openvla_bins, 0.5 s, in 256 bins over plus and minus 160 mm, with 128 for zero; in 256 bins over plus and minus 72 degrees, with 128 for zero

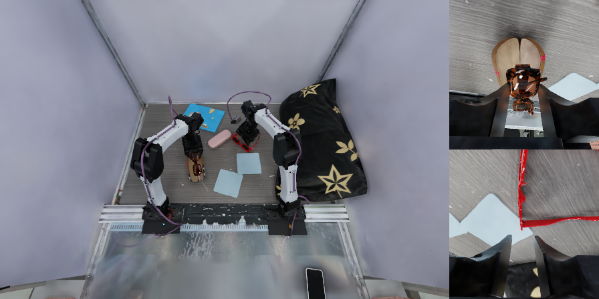R 142 -44 1029, -17 46 87, 62 -64 46, 37. L -160 35 975, -1 51 86, 97 -20 13, 45. Camera 954, -1 -50 -87

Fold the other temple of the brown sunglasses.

128 128 129 128 128 128 107 123 149 149 124 125 128 85
